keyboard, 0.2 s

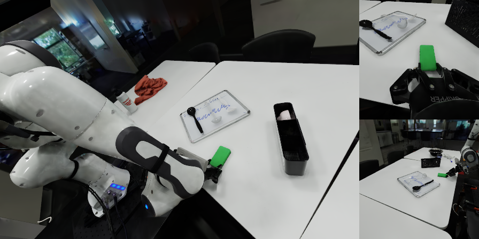R -107 599 327, 49 64 59, 76 1 -65, 52. Camera 620, -29 63 72, 91 42 0

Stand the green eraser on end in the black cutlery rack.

> d1 r19 k1 q1 x40
